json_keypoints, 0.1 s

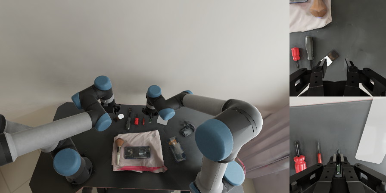R 359 -7 54, 0 1 -100, -5 -100 -1, 5. L 312 245 161, -1 0 -100, 0 100 0, 36. Camera -177 32 1065, 57 1 -82, 5 -100 2
{"right": {"points": [359.3, -7.8, 174.4, 359.7, 5.5, 54.5, 358.4, -19.8, 54.3]}, "left": {"points": [312.8, 244.0, 281.3, 311.9, 272.3, 161.5, 311.9, 216.7, 161.2]}}

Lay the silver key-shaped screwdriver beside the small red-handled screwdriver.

{"right": {"points": [364.6, -1.4, 146.8, 364.0, 8.4, 26.8, 363.0, -11.6, 26.8]}, "left": {"points": [312.7, 243.8, 281.3, 311.9, 272.4, 161.5, 312.0, 216.6, 161.1]}}
